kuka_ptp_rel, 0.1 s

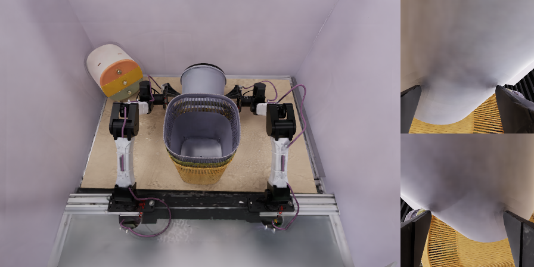R joints 2 141 90 28 -85 85, 467 -117 106, 5 100 -4, -33 -2 -95, 88. L joints -3 142 92 28 82 -85, 477 104 105, 7 -100 -6, 31 -4 95, 88. Camera -163 13 952, 48 -1 -88, 0 -100 1

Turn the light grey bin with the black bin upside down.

R: PTP_REL {A1 -0.04, A2 0.08, A3 0.01, A4 0.38, A5 -0.03, A6 0.34}
L: PTP_REL {A1 0.00, A2 -0.21, A3 0.32, A4 -2.09, A5 -0.17, A6 1.64}
L: GRIP(88.1)
